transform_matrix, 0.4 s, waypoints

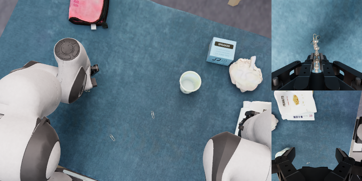R 331 -237 314, 0 1 -100, -100 -3 0, 85. L 416 299 67, 4 3 -100, -58 82 1, 11. Camera 155 6 1258, 22 8 -97, 32 -95 0
right matrix: 0.031 -1.000 0.000 0.331 -0.999 -0.031 0.007 -0.237 -0.007 0.000 -1.000 0.314; gripper: 0.085
left matrix: -0.817 -0.575 0.037 0.416 -0.574 0.818 0.033 0.299 -0.049 0.005 -0.999 0.067; gripper: 0.011

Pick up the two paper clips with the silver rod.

left matrix: -0.823 -0.567 -0.025 0.374 -0.567 0.824 -0.014 0.380 0.029 0.003 -1.000 0.062; gripper: 0.000
